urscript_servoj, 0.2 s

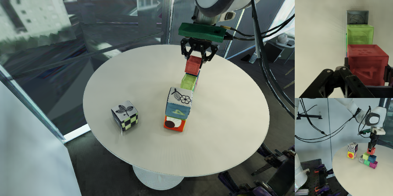R joints 6 22 -8 -105 4 126 60, 644 -13 168, -1 0 -100, 88 48 -1, 51. Camera 316 435 504, 58 -37 -72, -55 -84 -1
servoj([0.1128, 0.3897, -0.1422, -1.8261, 0.0701, 2.1914, 1.0477])
rq_move(107)

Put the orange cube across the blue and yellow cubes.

servoj([0.1115, 0.4066, -0.1398, -1.8425, 0.0754, 2.2256, 1.0434])
rq_move(222)
